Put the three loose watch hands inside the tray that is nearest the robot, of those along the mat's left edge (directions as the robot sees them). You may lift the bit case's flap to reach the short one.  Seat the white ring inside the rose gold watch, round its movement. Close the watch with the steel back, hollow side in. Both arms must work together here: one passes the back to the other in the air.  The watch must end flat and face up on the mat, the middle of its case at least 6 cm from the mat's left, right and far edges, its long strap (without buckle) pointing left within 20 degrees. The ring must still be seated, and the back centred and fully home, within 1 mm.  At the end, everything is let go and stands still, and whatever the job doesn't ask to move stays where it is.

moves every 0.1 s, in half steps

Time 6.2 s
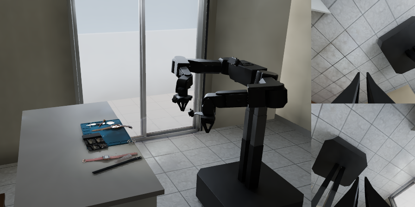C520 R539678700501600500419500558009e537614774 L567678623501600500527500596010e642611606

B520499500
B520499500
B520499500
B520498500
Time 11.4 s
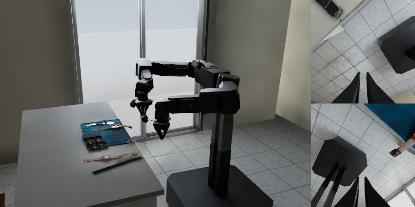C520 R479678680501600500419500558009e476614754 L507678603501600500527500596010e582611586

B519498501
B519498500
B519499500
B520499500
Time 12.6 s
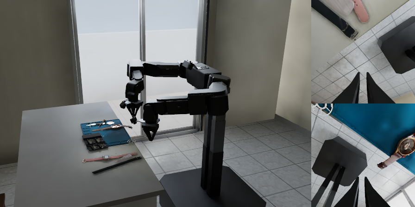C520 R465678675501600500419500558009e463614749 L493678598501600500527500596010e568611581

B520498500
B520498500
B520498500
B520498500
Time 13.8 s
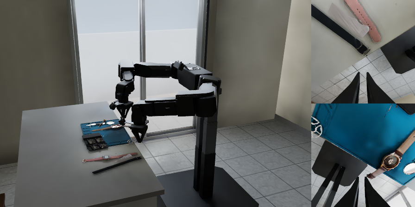C520 R452678671501600500418500558009e449614745 L480678594501600500526500596010e555611577

B520498501
B520498500
B520498500
B520498500
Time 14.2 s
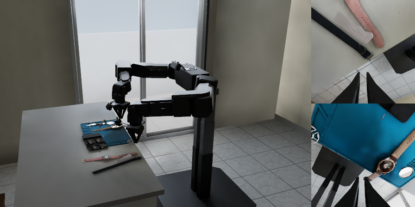C520 R447678669501600500418500558009e444614743 L475678592501600500526500596010e550611575

B515499500
B510499500
B505499500
hold
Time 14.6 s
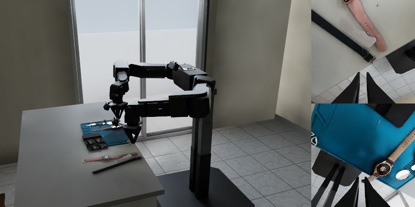C520 R444678668501600500418500558009e441614742 L472678591501600500526500596010e547611574

hold
hold
R517508476500492500540
R533520455500484500540
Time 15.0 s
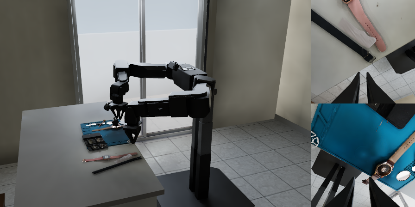C520 R445678665500600500417500555034e442614740 L472678591501600500526500596010e547611574

R544528443500480500534
R542532447501482498514e518490437
R539540450501484496505e521490435
R531530456506482502500
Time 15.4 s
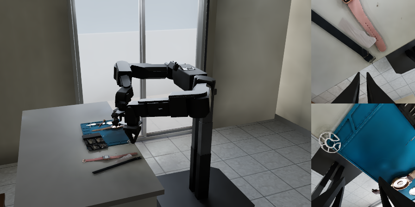C520 R454685656502600501410502545057e445613729 L472678591501600500526500596010e547611574

R530516445499482504500
R530518447499484502500
R531526456500486500500
R521524471501492498500e518498462
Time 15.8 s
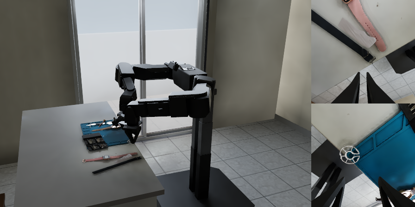C520 R461686644500600499405500532057e449613717 L472678591501600500526500596010e547611574

R517532483501494496500e515502471
R508532490
R505522485501496503500
R508524490
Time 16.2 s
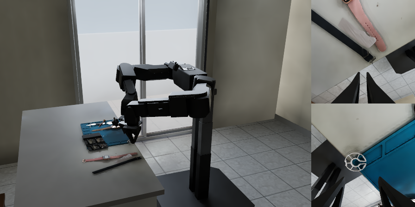C520 R462690641500600500404500529057e451614713 L472678591501600500526500596011e547611574

R509524493
R509526493501498498500
R511526493501496496500
R510526495
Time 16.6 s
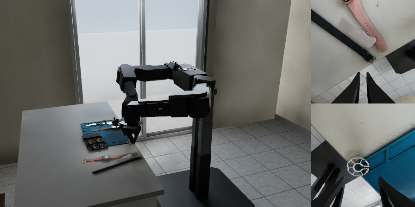C520 R463693639500600500404500527057e452615711 L472678591501600500526500596011e547611574

R510524495501498498500
R509520499e505506491
R508516501
R505510504
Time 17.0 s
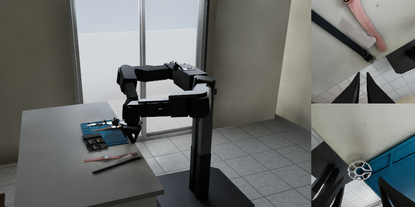C520 R464695639499600500403499525057e453616709 L472678591501600500526500596011e547611574

R504506501
R504506501
R504506499
R502504501
R502504501
R504504501
R502504501
R504504501
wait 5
R501508496
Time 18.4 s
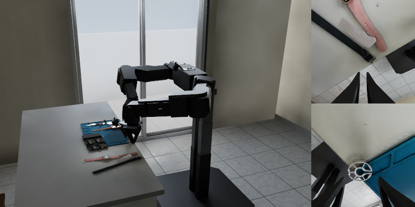C520 R464696639499600500403500525057e453617709 L472678591501600500526500596011e547611574

R502514494
R503516492
R498512493
R495510496
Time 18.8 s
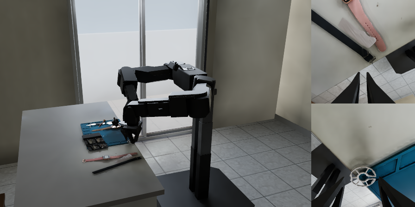C520 R465698638500600500403500525057e454618708 L472678591501600500526500596011e547611574

R494512498
R496514499
R496510499
R496504499
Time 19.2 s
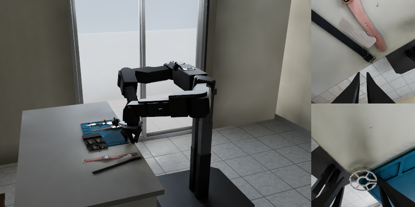C520 R465700638501600500403501526057e454620707 L472678591501600500526500596011e547611574

R496502501
R496502501
R496502501
R496502501
R496502501
R496502501
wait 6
R497502501500500500495
R497502501500500500495
R498502499500500500492
R500502500500500500492
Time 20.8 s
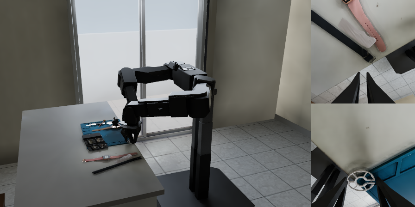C520 R464701638500600501403500526050e454620707 L472678591501600500526500596011e547611574

R503502499498498499492
R506502500498498499492
R508502501499498497492
R508502501499498497492
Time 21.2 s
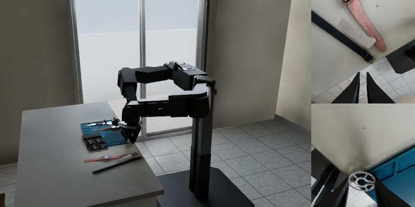C520 R464701638500600500404499526042e454620708 L472678591501600500527500596011e547611574

R506502500499498497495
R506502500499498497495
R508500501499498497506
R508502501
